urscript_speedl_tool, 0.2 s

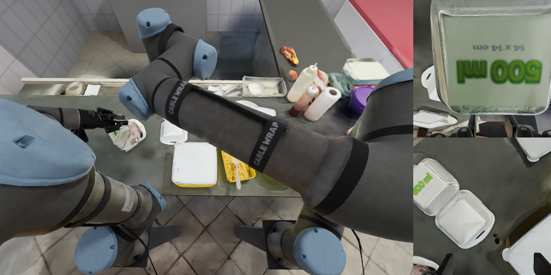R -118 514 396, 0 100 0, 75 0 -67, 87. L -374 615 406, 60 69 42, -60 4 80, 35. Camera 762, 0 89 46, 100 0 0

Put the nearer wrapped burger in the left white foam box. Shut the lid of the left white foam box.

speedl(in_tool([0.180, 0.239, -0.006, -0.02, 0.02, -0.40]), a=5) # right
rq_move(0) # right
speedl(in_tool([0.029, 0.000, 0.175, -0.01, 1.58, -0.05]), a=5) # left
rq_move(155) # left
